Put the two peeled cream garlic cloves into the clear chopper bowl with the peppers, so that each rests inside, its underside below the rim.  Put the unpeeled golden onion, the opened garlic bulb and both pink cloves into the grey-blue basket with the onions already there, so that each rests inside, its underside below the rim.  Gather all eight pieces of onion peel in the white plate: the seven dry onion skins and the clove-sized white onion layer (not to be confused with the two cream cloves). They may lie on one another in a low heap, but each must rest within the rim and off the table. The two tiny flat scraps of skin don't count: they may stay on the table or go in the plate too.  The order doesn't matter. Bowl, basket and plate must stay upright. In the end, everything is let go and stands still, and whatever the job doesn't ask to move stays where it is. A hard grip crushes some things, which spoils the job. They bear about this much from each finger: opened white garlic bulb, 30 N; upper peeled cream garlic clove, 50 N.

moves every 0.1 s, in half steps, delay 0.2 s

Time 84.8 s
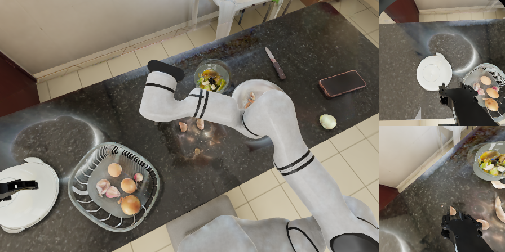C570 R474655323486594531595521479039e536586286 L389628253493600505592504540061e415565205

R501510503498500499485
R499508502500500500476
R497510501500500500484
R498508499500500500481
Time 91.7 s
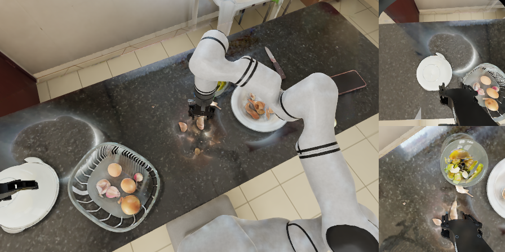C570 R510656317499600500599501488047e556585296 L389628253493600505592504540061e415565205

R500514500499498497488
R500506500499498497488
R500502500500500500481
R503502499500502500487
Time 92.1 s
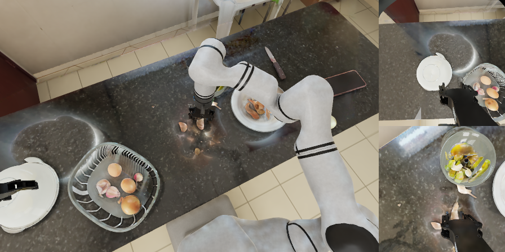C570 R510660317500600500599500488044e556587296 L389628253493600505592504540061e415565205

R503502499500502500488
R502500501500500500494
R502500501500500500491
R500500500500500500493
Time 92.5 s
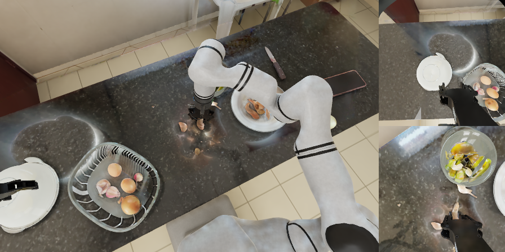C570 R510661316500600500599500488022e556587296 L389628253493600505592504540061e415565205

hold
hold
hold
R500500500500500500506
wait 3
R504480501500498500508
R507460503500494500500
R538452517500476500500
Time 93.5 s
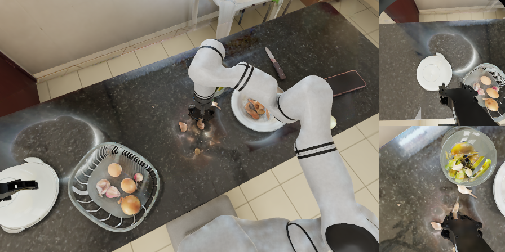C570 R510660317500600500599500489018e557587296 L389628253493600505592504540061e415565205

R570452530500460500500
R593460542502454501500
R598466541502446501500
R600474542500442500500
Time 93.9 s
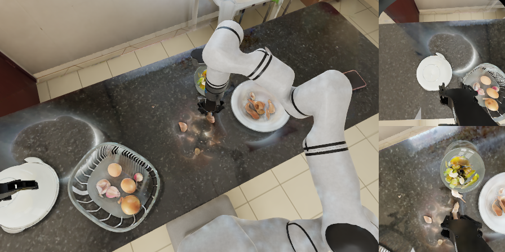C570 R517652319501600500600499507018e561583297 L389628253493600505592504540061e415565205

R596478540500440500500
R597482539500442500500
R597484539500442500500
R598488539500442500500
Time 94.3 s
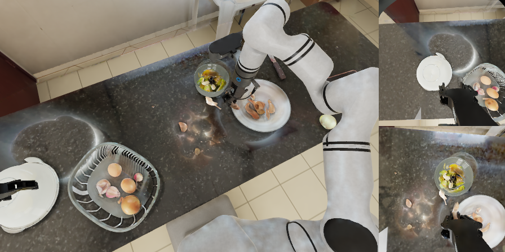C570 R539646329501600500582499557018e577579296 L389628253493600505592504540061e415565205

R600492540500442500500
R601506543500448500500
R601516543502454501500
R567536527500474500500
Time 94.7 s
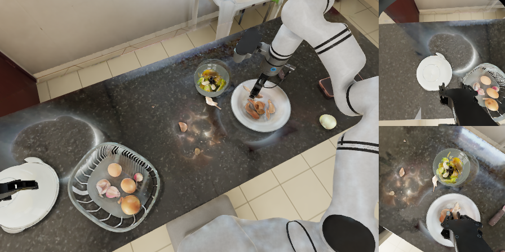C570 R559644337500600500546500589018e586578295 L389628253493600505592504540061e415565205

R532552513500490500500
R507546503499494502500
R503534499
R496518499500500500514
